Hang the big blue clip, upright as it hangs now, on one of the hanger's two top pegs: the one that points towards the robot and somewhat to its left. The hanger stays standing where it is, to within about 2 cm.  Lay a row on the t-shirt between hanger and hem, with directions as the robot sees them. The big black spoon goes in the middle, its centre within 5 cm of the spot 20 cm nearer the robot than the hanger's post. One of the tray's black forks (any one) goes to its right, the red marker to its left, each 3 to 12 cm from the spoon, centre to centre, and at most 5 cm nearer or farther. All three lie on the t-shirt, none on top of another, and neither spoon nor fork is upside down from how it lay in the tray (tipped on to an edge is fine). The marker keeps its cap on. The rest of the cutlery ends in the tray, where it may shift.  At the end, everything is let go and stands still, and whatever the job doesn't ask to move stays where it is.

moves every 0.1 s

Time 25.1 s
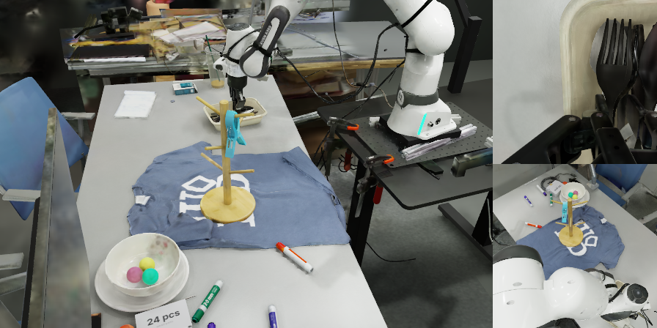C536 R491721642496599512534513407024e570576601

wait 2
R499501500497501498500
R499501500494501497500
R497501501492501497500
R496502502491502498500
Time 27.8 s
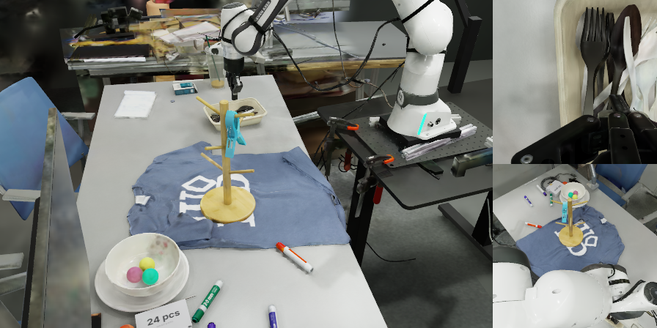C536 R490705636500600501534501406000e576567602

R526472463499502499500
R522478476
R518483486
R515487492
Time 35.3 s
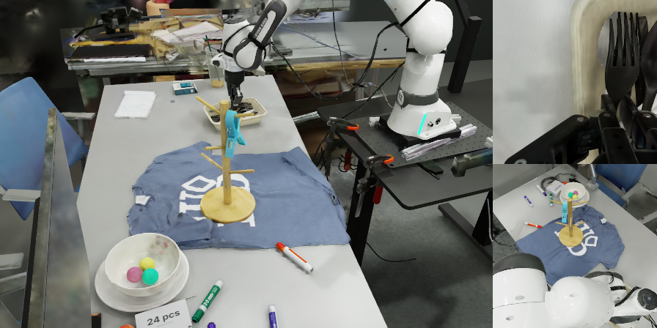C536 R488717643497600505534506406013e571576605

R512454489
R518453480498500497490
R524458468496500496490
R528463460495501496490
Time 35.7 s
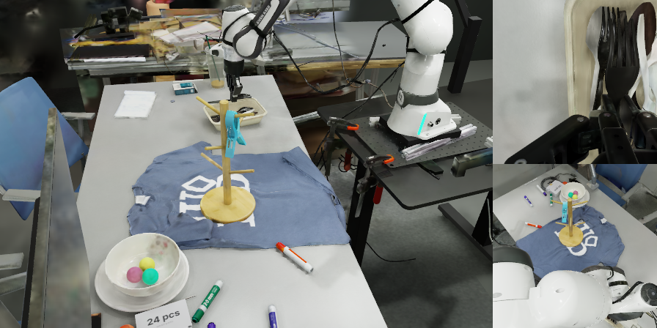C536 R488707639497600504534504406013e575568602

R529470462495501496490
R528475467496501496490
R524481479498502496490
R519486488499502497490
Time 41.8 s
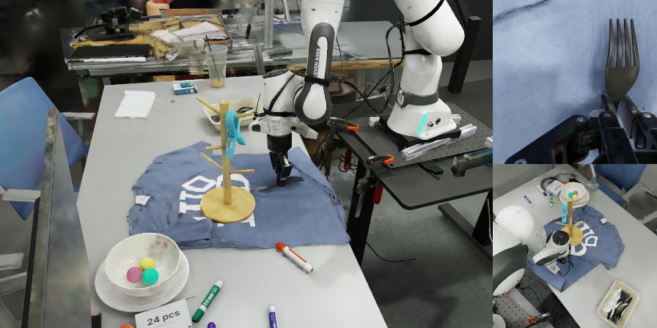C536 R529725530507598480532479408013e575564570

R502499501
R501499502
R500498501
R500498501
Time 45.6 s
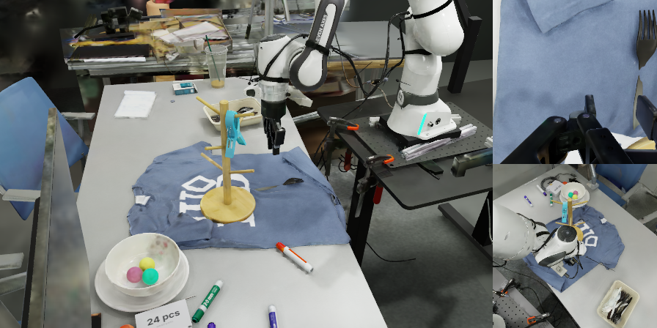C536 R522703549502599487529487405043e591549574

R475475579510505500507
R474477578509504500511
R471478576508504499506
R469480577506503499505
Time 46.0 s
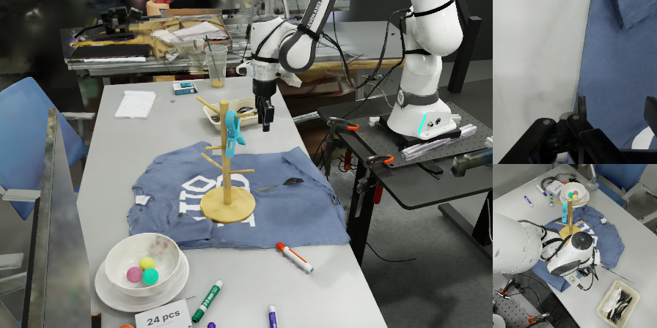C536 R514695573500600495524495403055e595547579

R467482578506502499500
R466486580505500499500
R466489581504499498500
R464493581503499498500
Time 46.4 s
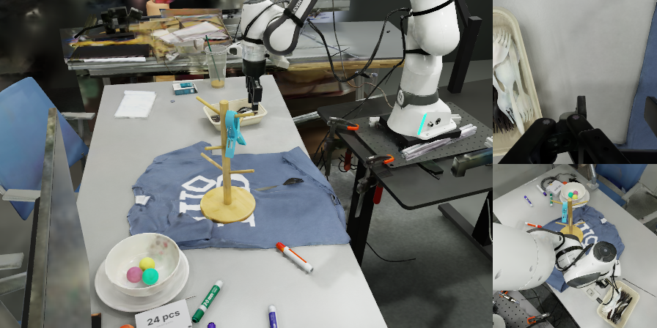C536 R505689596498600498522499402055e595547584

R463497582502498497500
R462501582501498497500
R461503582501498497500
R463504574501498497500
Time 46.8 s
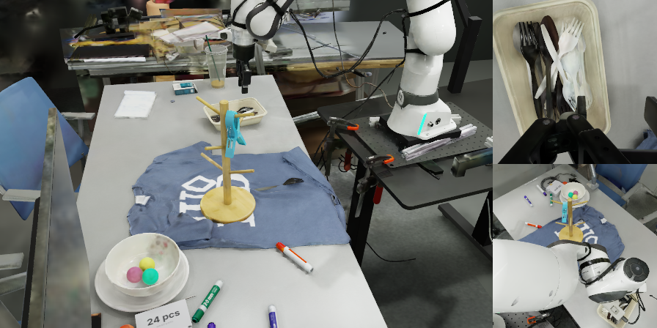C536 R497685619498600500522500402055e590551591

R465505566500498497500
R471506551500498497500
R475507540500499497500
R482508525
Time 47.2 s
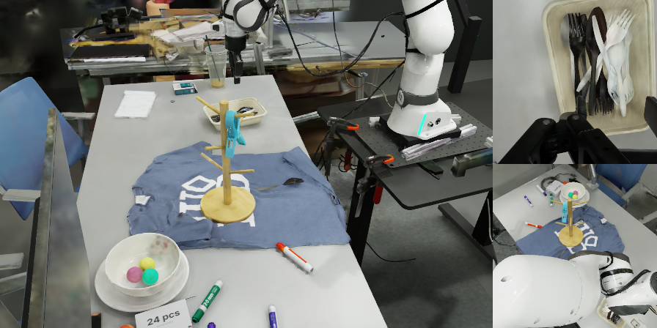C536 R490684634498600500522501403055e585556597

R487508514
R491508507
R494507505
R495506505
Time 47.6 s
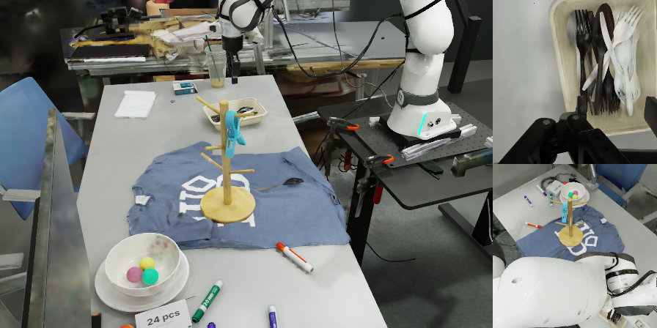C536 R488686636500600500523500403055e583558598

R496504505
R498501503
hold
R500498499
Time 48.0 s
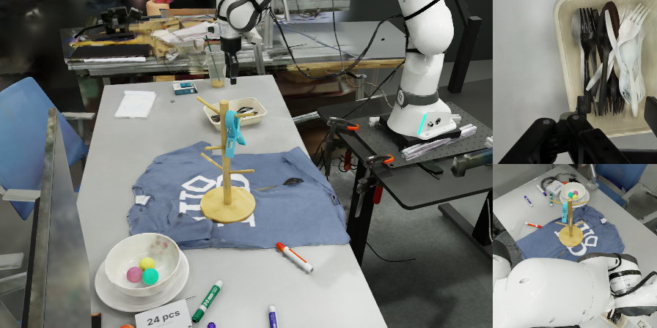C536 R487687637501600500523500403055e581560598

R501498499
R502499499
R502499499
R502499499
R502499499
R502499499
R502499499
R502499499
R502499499
R502499499
R502499499
R502499499
R502499499
hold
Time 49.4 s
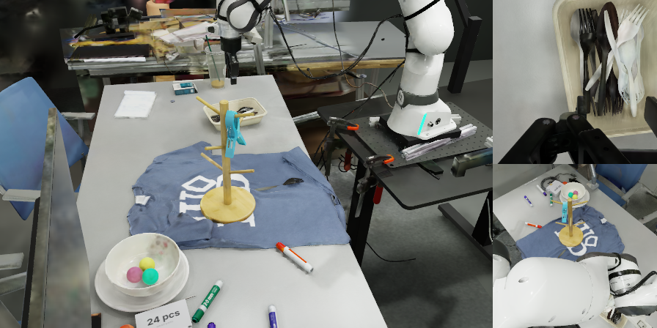C536 R487686637501600500523500403055e582560598

hold
hold
hold
hold
hold
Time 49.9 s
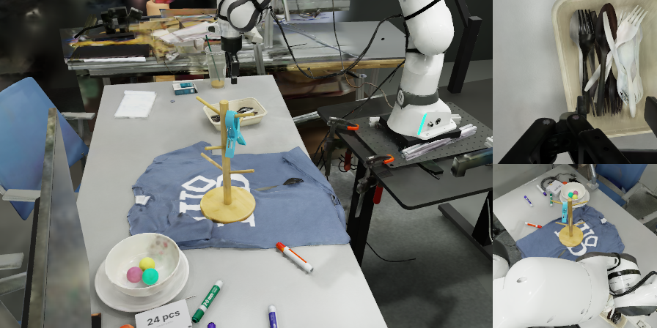C536 R488686637501600500523500403055e582560598

R498511500500500500464
R497522499500501500464
R494538498500501501468
R491553498500502501478
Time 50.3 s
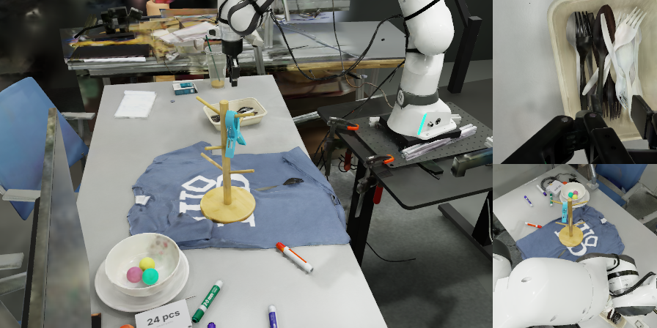C536 R489690636501600499523499403028e580561598

R489562497500502501487
R487565497500503501500
R485557498501503501500
R484547499501503502500
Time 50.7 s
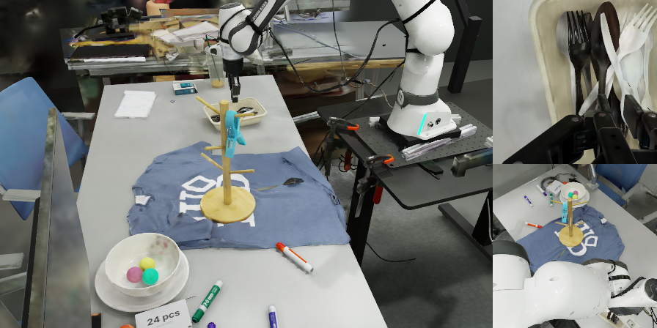C536 R489707635502600500521499402020e574569599

R483537501
R484530501
R485527502
R486527502
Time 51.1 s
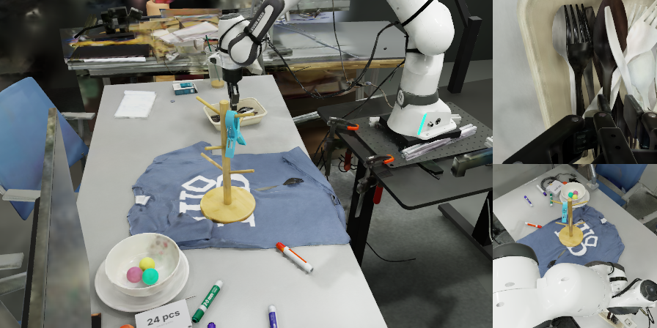C536 R488714635502600500521500402020e571574600

R487525501
R488523501
R488521501
R488519501
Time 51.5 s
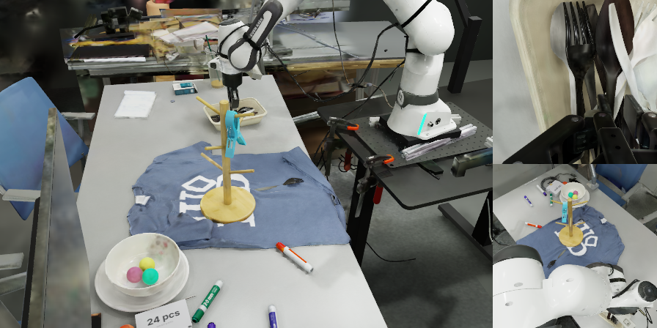C536 R488719635502600500521500402020e569577600

R488516500
R488512500
R489510500
R489509500
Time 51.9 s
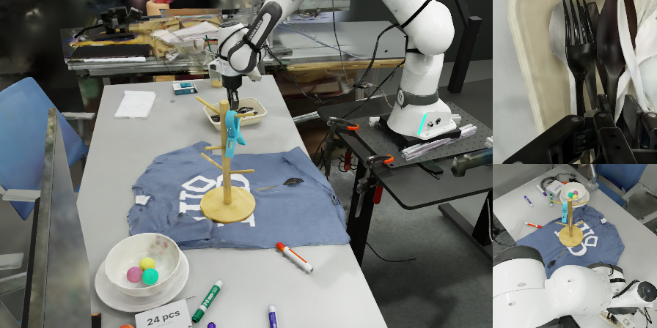C536 R488720635502600501521500402020e569578601

R489509500
R489509500
R491508501499501501480
R494507501499501501480
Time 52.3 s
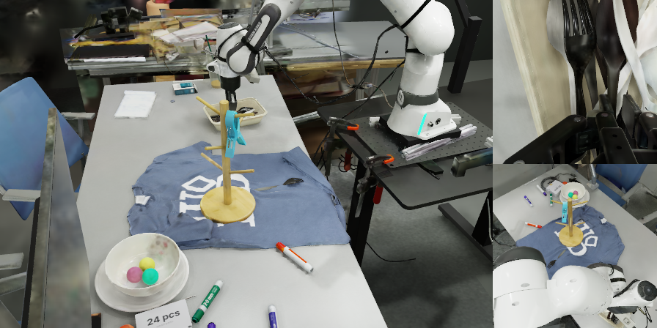C536 R485721634500600500520500402012e568579601

R497504502499500500484
R500504501499500500493
R502504500500500499493
R503504499500499499493
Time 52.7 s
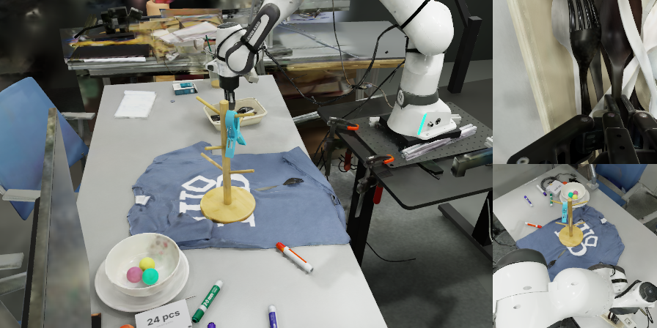C536 R484722635499600500519500402008e568580602

R503496499
R503489499
R503481498
R503474498
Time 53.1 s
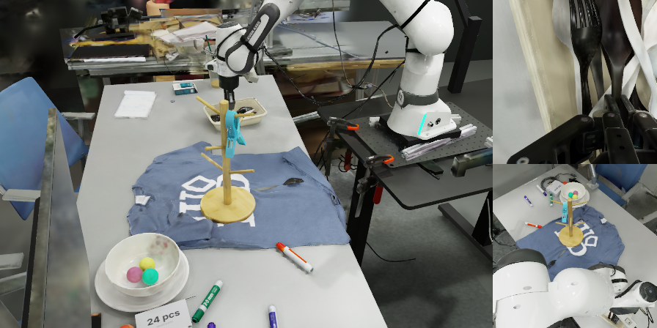C536 R484721635499600500519500402008e568580602

R505463496
R508454494
R510452493
R514453491
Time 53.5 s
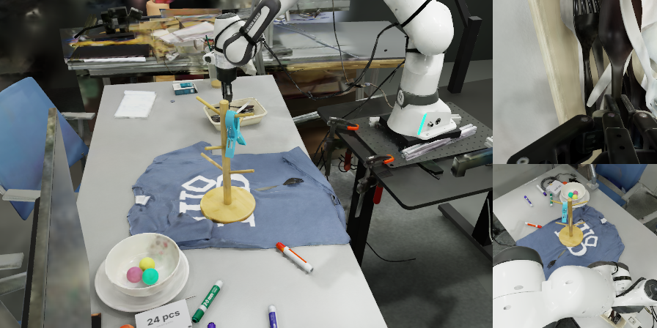C536 R481712635498600500519500402008e570576601

R516464491500499497493
R517476492500499497493
R517484493500499497493
R517489494500500497493
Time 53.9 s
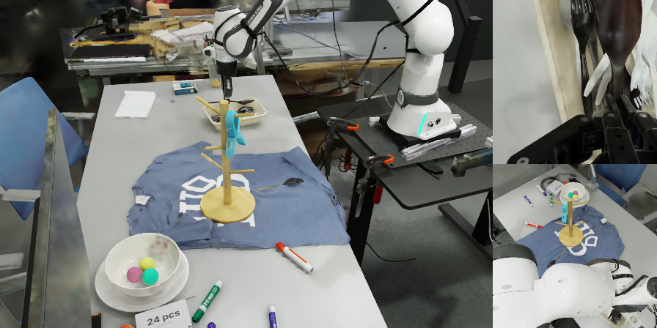C536 R482708635498600499519500402008e572572600

R516490494500500497493
R514489495501499497493
R512488496
R509490498
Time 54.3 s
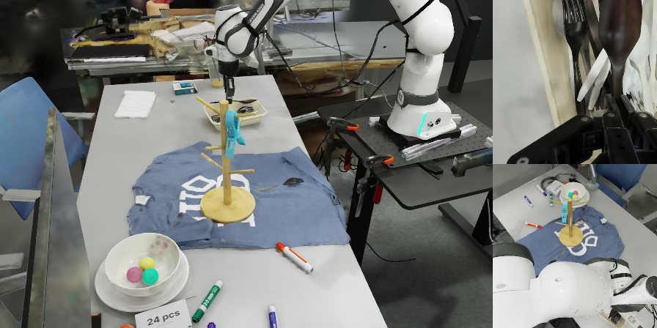C536 R484706633499600499520499402008e573570600

R506494500
R503498502
R501502503
R499503502
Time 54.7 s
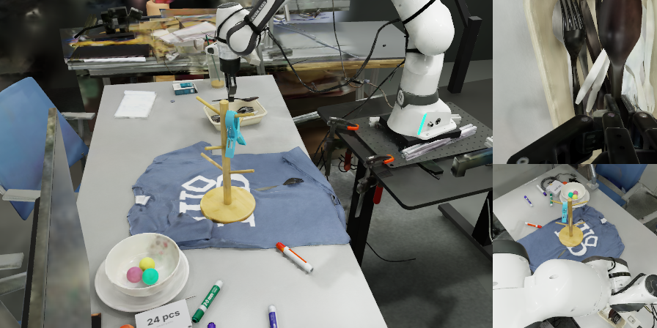C536 R486704633500600500520500402008e574568599

R498503502
R497503501
R497502501
R497502501
R497502501
R497502501
R497502501
R497502501
R496502501
R497501501
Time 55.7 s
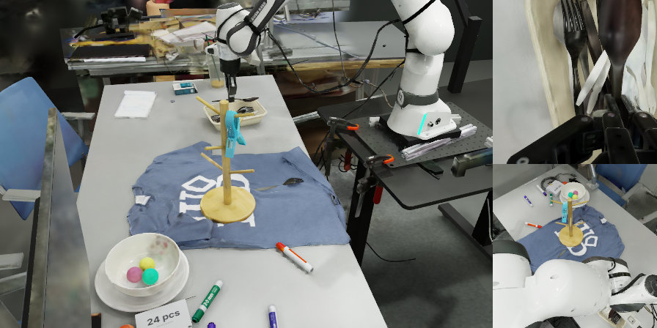C536 R486705633501600500520500402008e574569599

R497501501
hold
hold
hold
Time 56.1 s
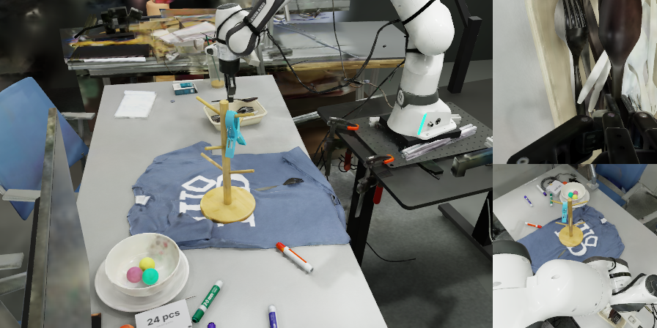C536 R485705633500600500520500402008e574569599

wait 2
R506500490
R511500479
R520500462
R529499448500499500493
R538495434500498501493
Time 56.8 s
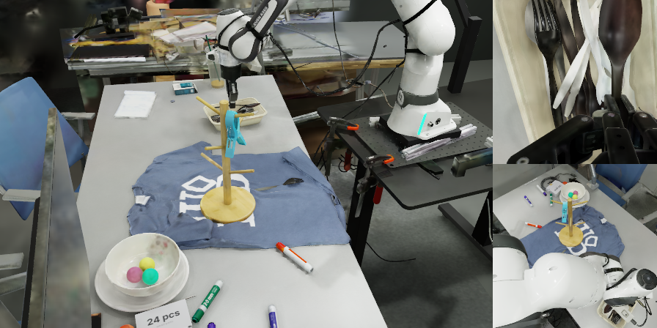C536 R488708624501600500520500402008e574567595

R545492426500497501493
R550490421499497501493
R552489421499497501493
R553488422
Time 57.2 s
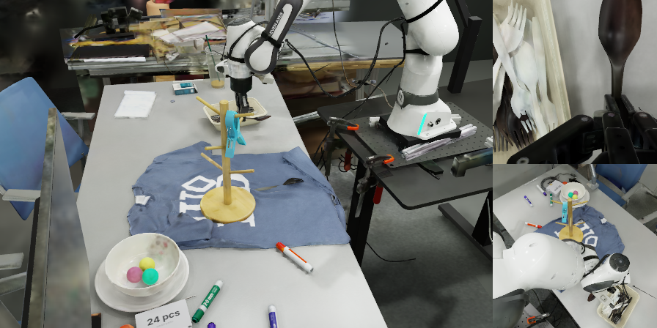C536 R499708600502600500523499403008e578561586

R553489424500498501493
R553489425500498501493
R552490425500497502493
R552491426500497502493
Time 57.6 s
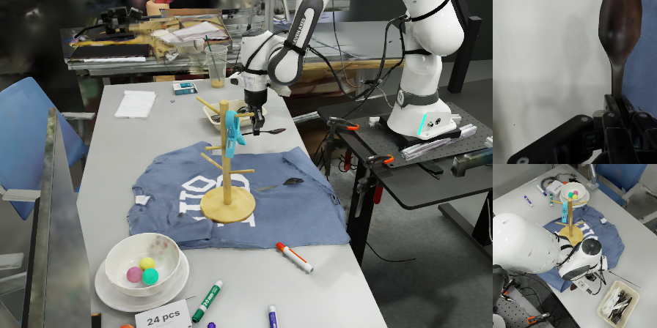C536 R511708576502600500526500403008e584555577

R551491427500497502493
R549492427
R547492427499498501493
R541494426
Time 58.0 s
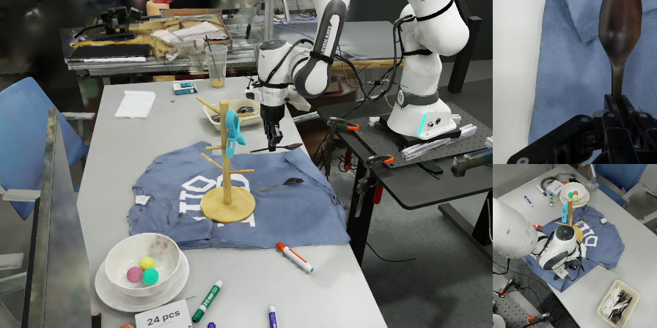C536 R523708552502600500528500404008e589552568

R536496426
R528499427
R522502427
R513508437
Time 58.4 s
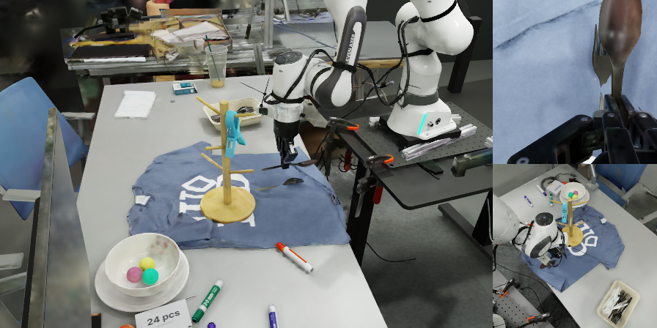C536 R532708528501600500529499404008e592552559

R506515446
R498527466
R492537481
R490538492
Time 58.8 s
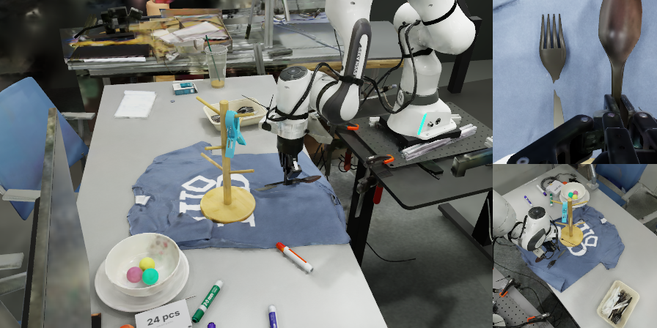C536 R532714517501600500529499404008e590556552

R490535498
R493528499
R495522500
R497513500
